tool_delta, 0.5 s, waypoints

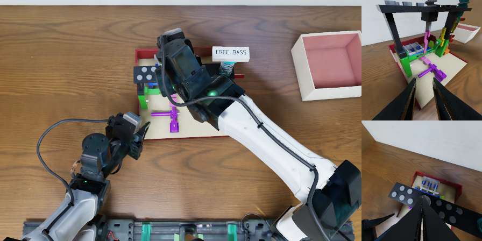R -22 650 363, -29 66 69, 92 0 38, 0. L -102 785 262, 51 35 78, 84 -3 -54, 31. Camera 900, 0 95 32, 100 0 0

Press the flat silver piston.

R481504515500499498500 L500500500499500500501
